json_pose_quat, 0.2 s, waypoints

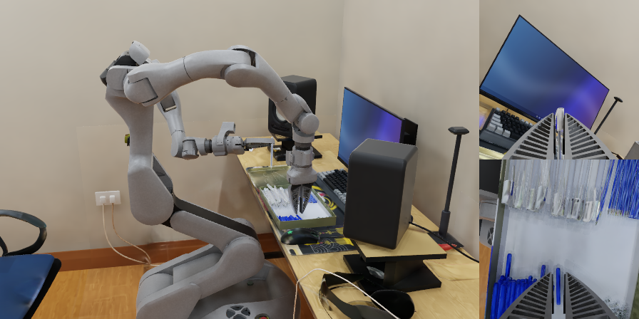R 537 -172 32, -1 3 -100, 98 20 0, 15. L 491 126 193, 96 -27 11, -28 -77 57, 11. Camera 108 -1759 819, 13 93 -34, 99 -13 0
{"right": {"position": [0.537, -0.172, 0.032], "rotation": [0.014, -0.632, -0.775, -0.010], "gripper": 0.015}, "left": {"position": [0.491, 0.126, 0.193], "rotation": [0.319, 0.657, 0.112, 0.674], "gripper": 0.011}}

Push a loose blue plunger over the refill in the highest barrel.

{"right": {"position": [0.537, -0.173, 0.020], "rotation": [0.015, -0.631, -0.776, -0.009], "gripper": 0.016}, "left": {"position": [0.492, 0.126, 0.193], "rotation": [0.318, 0.657, 0.112, 0.674], "gripper": 0.000}}
